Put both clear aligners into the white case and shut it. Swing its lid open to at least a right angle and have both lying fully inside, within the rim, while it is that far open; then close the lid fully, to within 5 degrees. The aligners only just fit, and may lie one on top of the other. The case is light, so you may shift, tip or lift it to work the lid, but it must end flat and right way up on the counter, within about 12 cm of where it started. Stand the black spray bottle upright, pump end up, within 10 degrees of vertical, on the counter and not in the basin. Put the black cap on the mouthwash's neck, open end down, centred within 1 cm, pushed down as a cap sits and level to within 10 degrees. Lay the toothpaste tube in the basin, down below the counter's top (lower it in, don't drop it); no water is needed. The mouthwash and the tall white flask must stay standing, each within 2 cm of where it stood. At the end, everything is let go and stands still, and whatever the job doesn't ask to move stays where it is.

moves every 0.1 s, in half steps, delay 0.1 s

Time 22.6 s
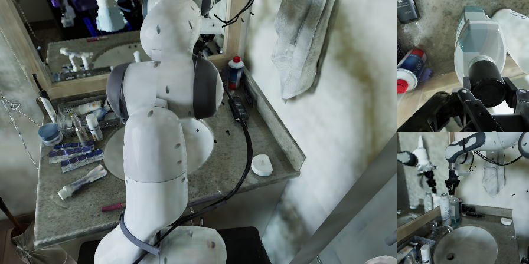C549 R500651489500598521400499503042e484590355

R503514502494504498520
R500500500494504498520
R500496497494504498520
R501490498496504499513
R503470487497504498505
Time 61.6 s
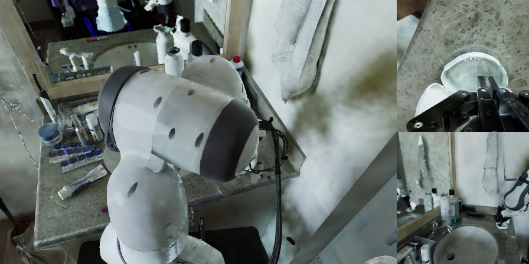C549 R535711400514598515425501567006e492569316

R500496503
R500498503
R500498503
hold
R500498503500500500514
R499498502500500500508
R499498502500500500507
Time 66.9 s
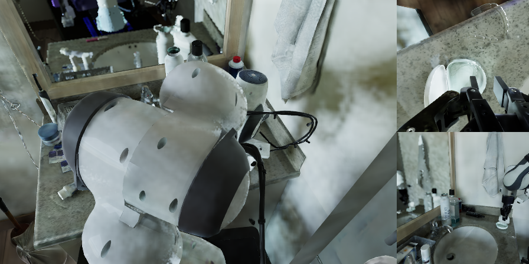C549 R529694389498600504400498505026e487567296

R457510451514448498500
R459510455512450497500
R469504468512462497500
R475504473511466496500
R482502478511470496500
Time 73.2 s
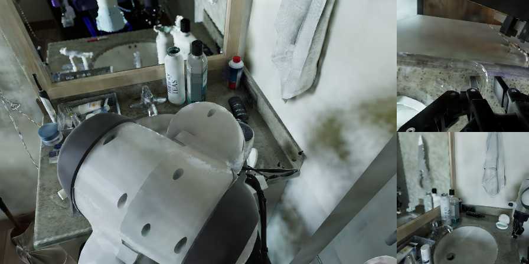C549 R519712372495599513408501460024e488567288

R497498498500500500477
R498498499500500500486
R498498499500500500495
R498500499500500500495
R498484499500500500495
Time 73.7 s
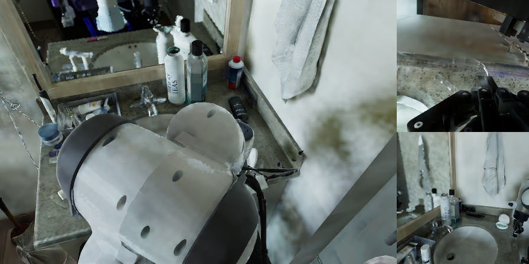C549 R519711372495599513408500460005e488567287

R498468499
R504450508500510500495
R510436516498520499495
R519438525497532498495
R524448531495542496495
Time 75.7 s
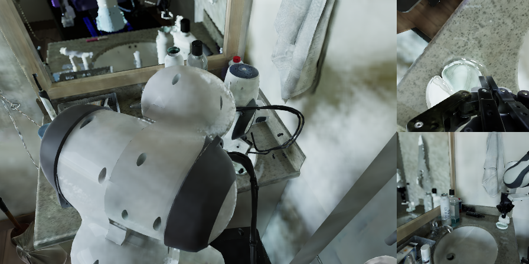C549 R528688395501600506420497559005e483566295

R519508538492536501495
R518510535492534501495
R516510531492532501495
R516510531492528501495
R514512524492520501495
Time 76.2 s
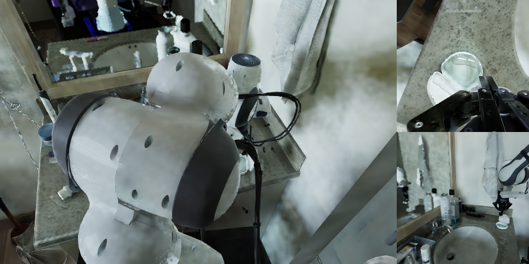C549 R529686399501600504431498573005e484566300

R514512524492520501495
R516512525493522502495
R516512528494524501495
R513514523494518501495
R509516517494512501495
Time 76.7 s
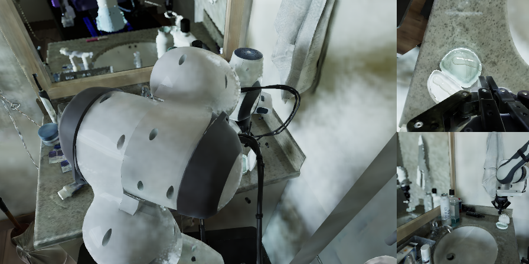C549 R531685402500600502441498581005e485566303

R507518513494508501495
R509518512494506501495
R509518512494506501495
R507516511494504501495
R505512509
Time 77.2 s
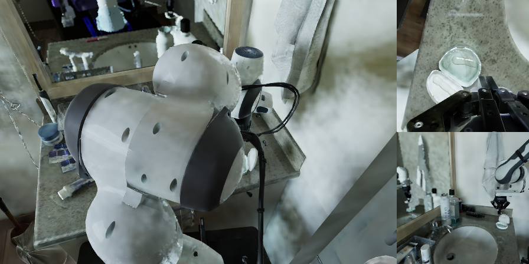C549 R531686403500600500444500583005e486567305

R503508505
hold
hold
R501494496
R499494494
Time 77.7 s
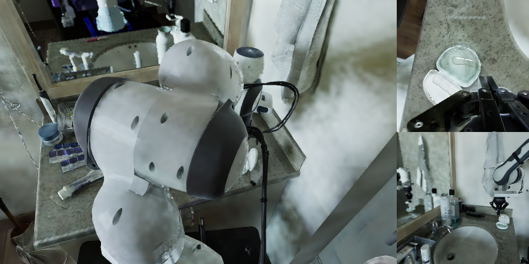C549 R532688404500600499444501583005e487567308

R499496494
R499496494
R499496494
R499496494
R499496494
R499498494
R499500494
R499502494
R500502497
hold
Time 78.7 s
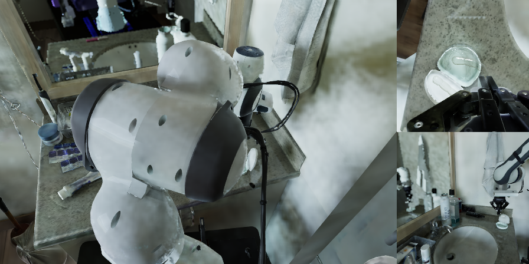C549 R531687403500600499444501583005e487567307

hold
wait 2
R502530501509498502495
R503556502515498504495
R503556502515498504495
R503564505515498507495
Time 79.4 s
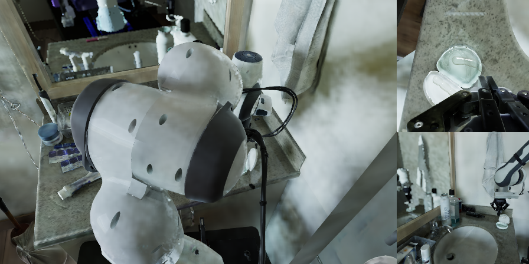C549 R531692403501600503443498582005e487567308

R505562509515498510495
R506560512515498510495
R507556513514498508495
R507548513509498505495
R507540513508498503495
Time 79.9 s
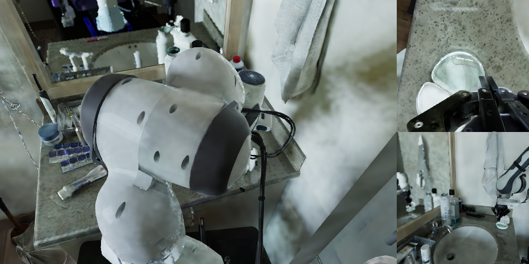C549 R531700402497600509443491582005e489568310

R506534512
R506532512
R506526512
R506522512
R506516512
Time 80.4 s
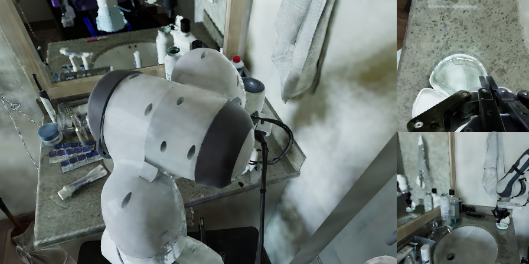C549 R532704403497599510442490581005e490568313

R506514512
R507512511
R510512510
R513512510
R514508508
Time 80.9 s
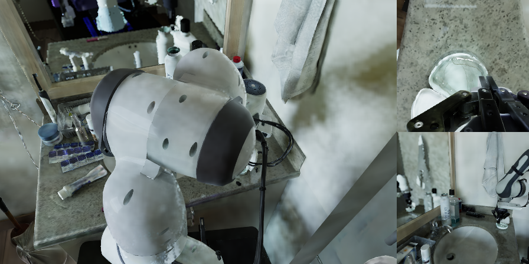C549 R532705403497599512443489581005e491568314

R513504510
R510502510
R507502511
R505502509
R504502511
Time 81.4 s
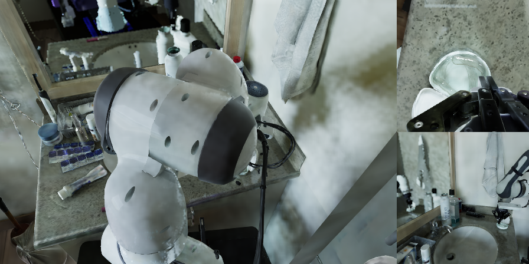C549 R533706403497599512443489581005e491569315

R504502511
R504502511
R502502507
R502500504
hold
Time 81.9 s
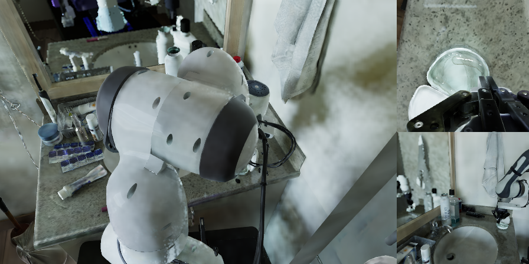C549 R534706404496599512443488581005e492569316

hold
hold
hold
R498498499499500502514
R498498499499500502509
R498498499499500502508
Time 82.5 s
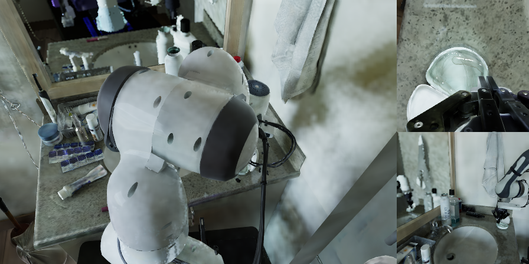C549 R534706404496599512443488581014e492569316

hold
R498506496
R499512494
R503512492
R506510492
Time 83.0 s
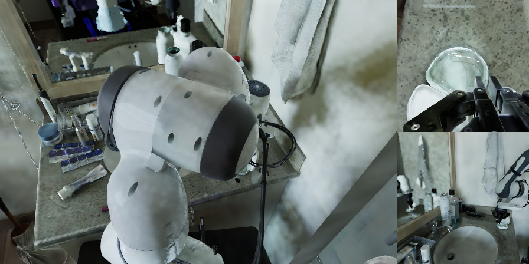C549 R534706404496599512443488581013e492569316

R509506489
R508504486
R506502487
R503502487
R501488488
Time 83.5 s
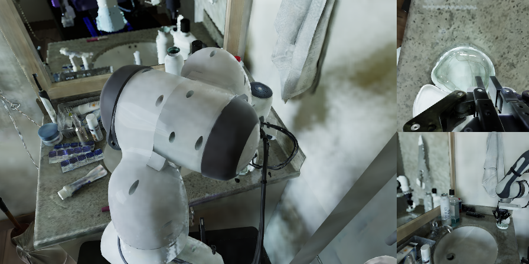C549 R536707403496599512443488581013e492569316

R500476490
R501440488
R504406488498500499500
R530392478491500495493
R554394466485502490493
R561424461483504489488
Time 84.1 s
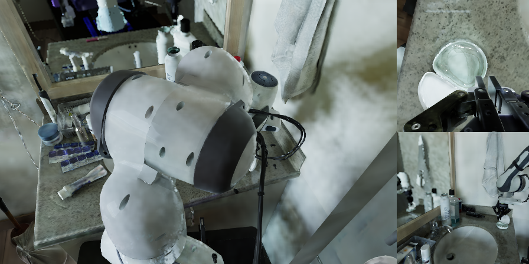C549 R538695403495599509441489580006e491568311

R553454465485504490494
R539478473486504492495
R530488478488504493500
R528490481491504493500
R529492482491504493500
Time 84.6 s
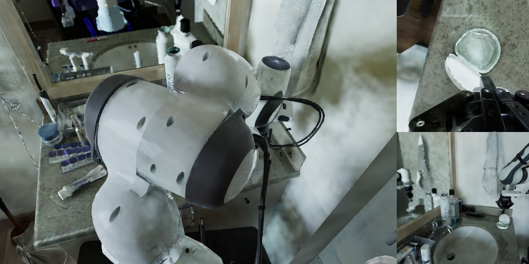C549 R544689399497600505441494581000e490567307

R532492482489504491500
R528494484491504493500
R523496487491504493500
R519500489492504494500
R516502490492504494500
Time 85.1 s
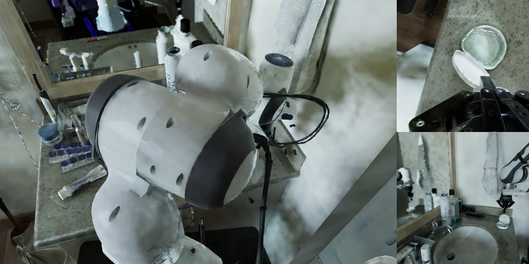C549 R546687398498600503441497581000e490567307

R516502490494504495500
R516502490494504495500
R513500493495502496500
R508500496
hold
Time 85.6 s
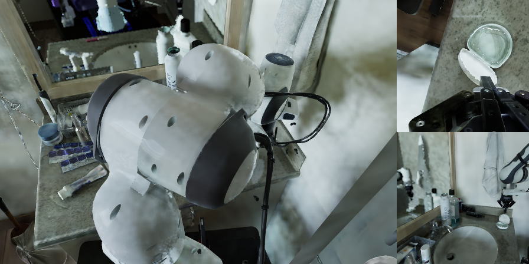C549 R549687397500600500442500582000e490567308

hold
R496500502
R496500502
hold
hold
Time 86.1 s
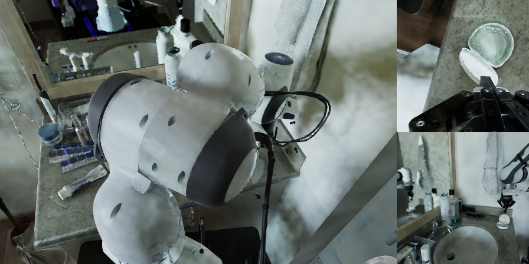C549 R548687397500600500442500582000e490567308

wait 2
R512500497
R525500497500498500500
R547510496500496500500
R564520497500492500500
R552544498500492500500
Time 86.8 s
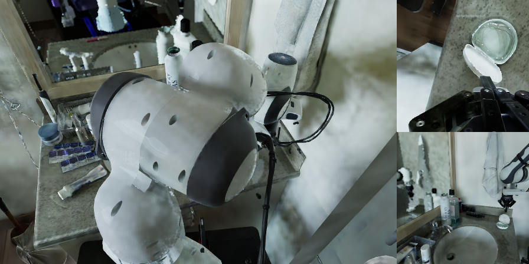C549 R553688396500600499442501582000e492568310

R536562500500492500500
R505552507503494500500
R481534511503494500500
R461512510504496498500
R446498511506496499500
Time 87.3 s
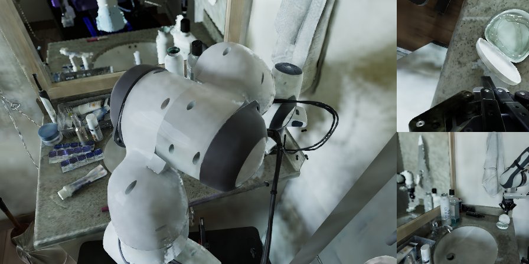C549 R555696396499600497441502581000e495569315

R435498508507498498500
R429498503507498498500
R429504500507500498500
R430512496507500498500
R435520495507500498500
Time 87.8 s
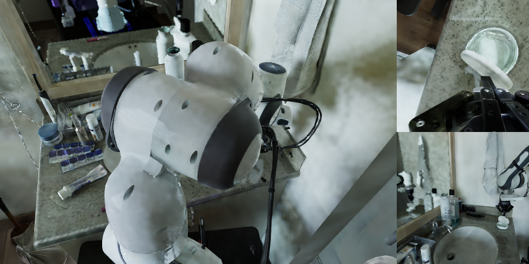C549 R544697398499600497440502580000e493569314

R440528496507500498500
R448512495507500498500
R455496495507502498500
R470452496507502498500
R480412497507500498500
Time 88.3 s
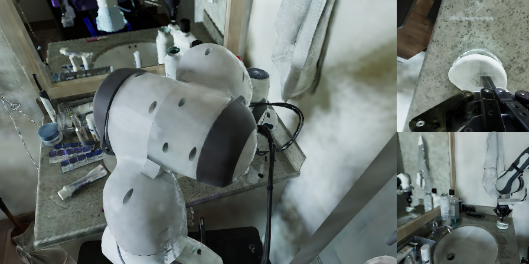C549 R536701398499600497440502580000e491568313

R486418492507500498500
R489438491
R489466491
R487488490
R487498490
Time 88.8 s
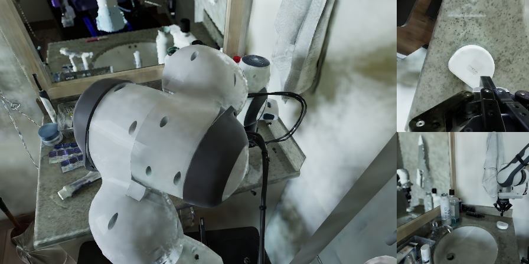C549 R536690399500600500440501580000e487567306

R487498490
R491496493
R495494493
R498494496
R501496496
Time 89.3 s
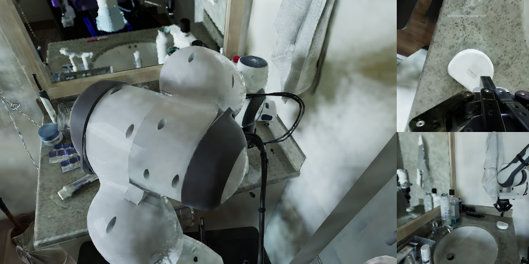C549 R534690398500600499440501580000e487567305

hold
hold
R503502502
R502502504
R502502504
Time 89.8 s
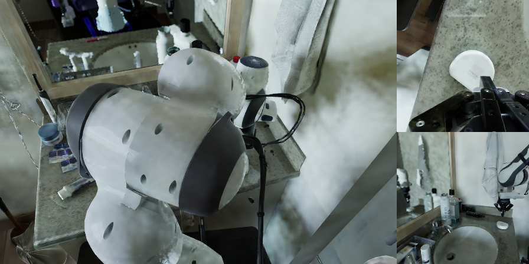C549 R534690397500600500440500580000e487567304

R502502504
R502502504
R502502504
R502502504
R502504504
R503504502
R502504501
R502504501
R502504501
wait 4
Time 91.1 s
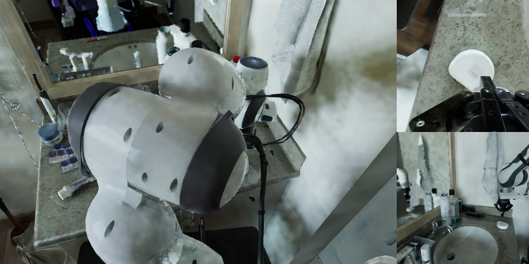C549 R534690398500600500440500580000e487567305

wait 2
R502498507499506502500
R503498512500512503500
R505502529502526504540
R504504544504538508540
R504508557507548511540
R502510565507554513540
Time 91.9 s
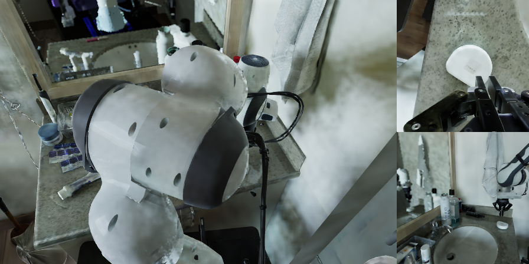C549 R536690402500600502452498588020e488567308

R501510570509558515540
R502510572509558515540
R500510574509558515540
R497510574508558516533
R496510573509558517525
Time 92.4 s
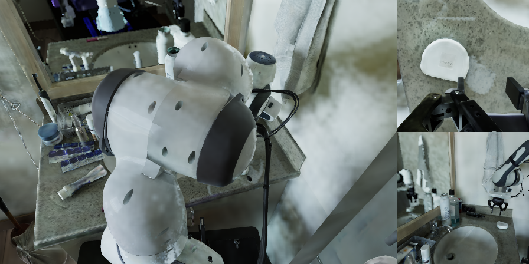C549 R538692413496600508485492599063e492569315

R497508574510558516516
R497508574510560516507
R496508573509560515500
R495508575508560516500
R495508575509558517500
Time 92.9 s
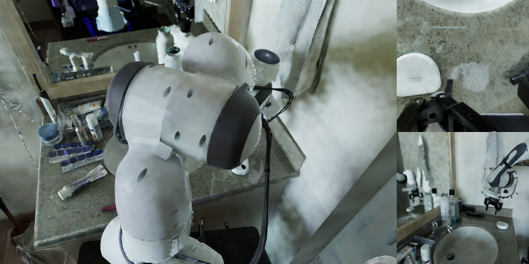C549 R540693424494599515521486597079e494571323

R496508576510558516500
R497508574510558516500
R497508574510560516500
R497508574510560516500
R497508574510560516500
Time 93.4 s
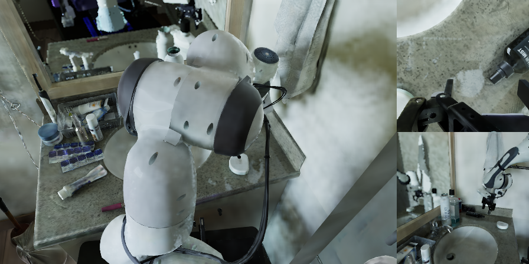C549 R541694436495597524554483582079e496574329

R499508573509560517500
R500508571509560517500
R503508571510560516500
R504508572510560516500
R504508569510556516500
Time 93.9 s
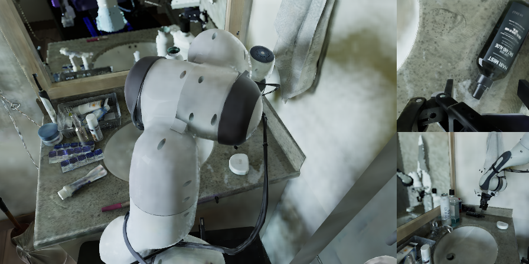C549 R542695446498595530578483560079e497577335

R501506554507542513500
R501506547506538512500
R502504542506536512500
R501502541507534511500
R499502537507530511500
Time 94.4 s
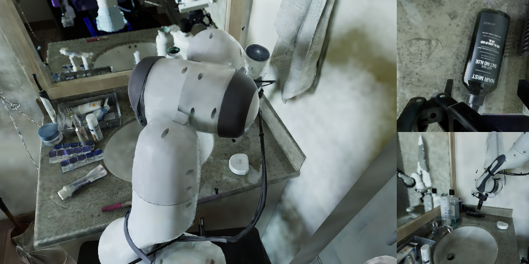C549 R544696455501594534592486537079e497580341

R498502529505524509500
R497502526505522509500
R497502526505522509500
R496500528505522509500
R496502528505522509500
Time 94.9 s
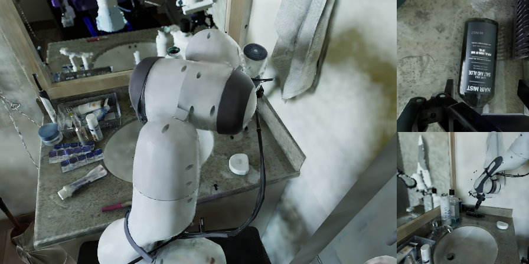C549 R544697459503594535596487526079e497582344

R495500522504518508500
R495502516503512505500
R496500512503508505500
R495500509503508505500
R495500509503506505500
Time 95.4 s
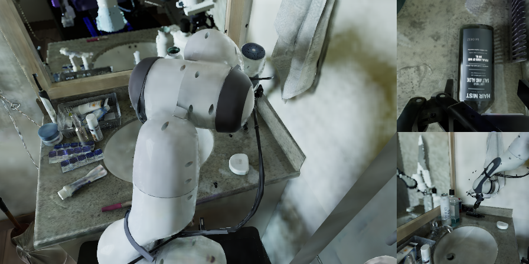C549 R544697461504593536597487521079e496583345

R494498508502506507500
R495500506502504504500
R496500505
hold
hold
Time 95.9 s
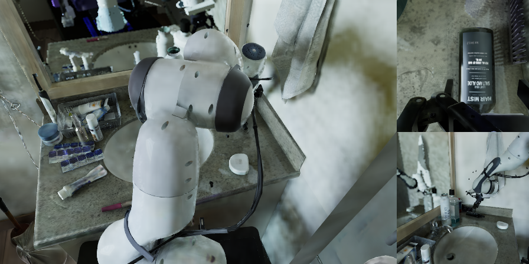C549 R544697462503593537598489518079e496583346

hold
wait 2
R500522500
R502540501
R503550502500498500500
R505552504
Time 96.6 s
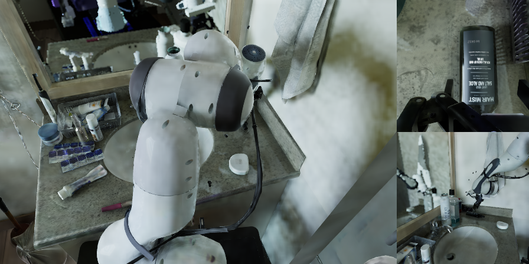C549 R544701461503593536598490517079e497584347

R502542507503494500500
R501532508503494500500
R501522508503494500500
R502518507503494500500
R501516506503494500500
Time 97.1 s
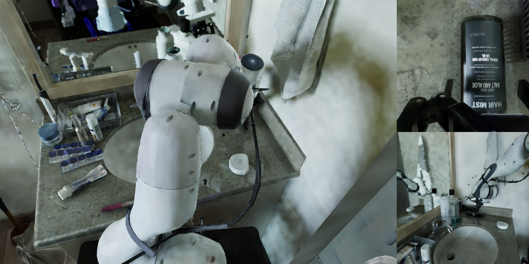C549 R544708462503593536598490517079e497587351

R502518504503494500500
R500518503
R499514504
R501508506
R501502506
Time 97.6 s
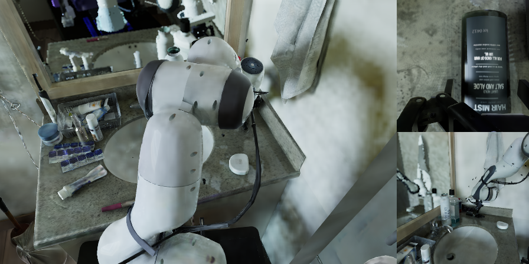C549 R544711461503593535598490518079e498588352

R501498506
R500498503
hold
hold
hold
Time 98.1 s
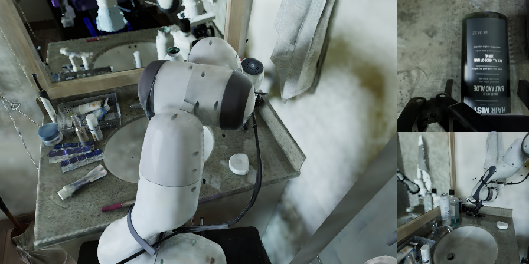C549 R545711462502593537598490519079e499589352

hold
hold
hold
hold
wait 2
R500500497500500500460
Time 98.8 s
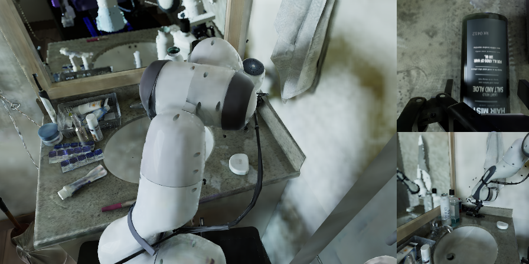C549 R545711462502593537597490520079e499589352

R500500497500500500460
R500500497500500500460
R500500497500500500460
R498500499500500500460
R498500499500500500460
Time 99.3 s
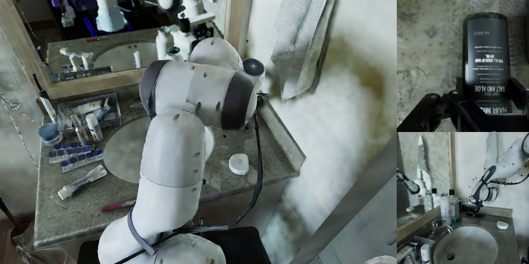C549 R545711462502593537597490520058e499589352

R498488499500500500460
R498476499
R500464497497496495490
R499452494493490489490
R500442490486480479490
R500438484479474471490
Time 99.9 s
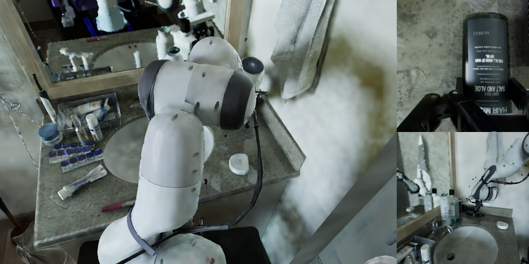C549 R545708463505593536596486525058e497588351

R499438482474472465490
R500440480474472462490
R503448480475474460490
R507452478475474460490
R511458476475474460490
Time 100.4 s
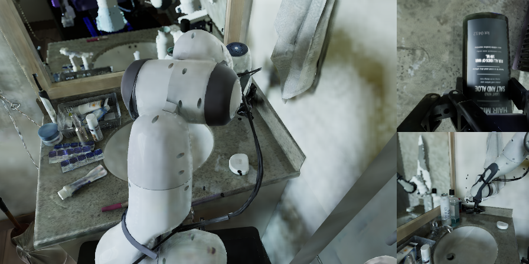C549 R544701461520594526583470547058e491585350

R513458474475472460490
R513458474474472459490
R513456474475474457490
R511454476477474459490
R511454476477474459490
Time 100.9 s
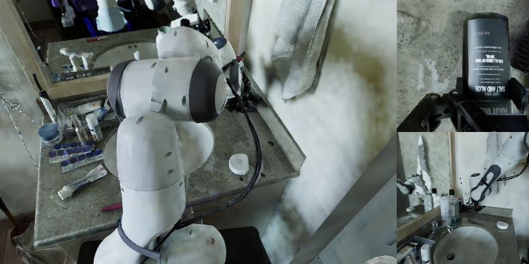C549 R544697459538591518562460568058e485584349

R511454476478472457490
R513454474478472457490
R513456474478472457490
R514456476478472457490
R513456477479472455490
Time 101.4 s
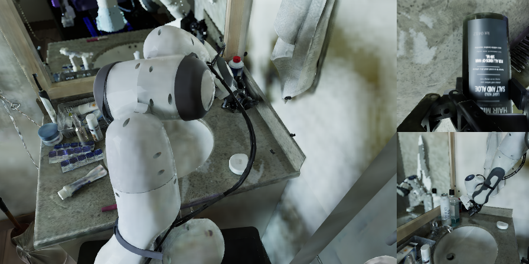C549 R545694456556582516535460585058e479584348

R515458478481472457490
R513460480481472457490
R515462481481472457490
R516464482482470455490
R515466484482470455490
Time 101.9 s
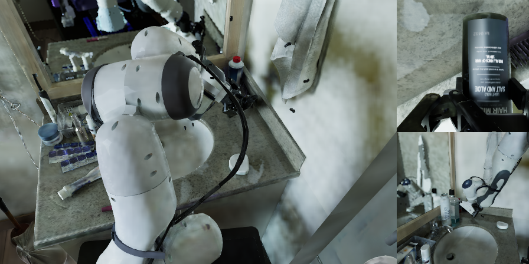C549 R545692453570569518507468594058e474583347

R516470487483470454490
R516472490483470454490
R516474492483470454490
R517476495483468454490
R517478498483468454490
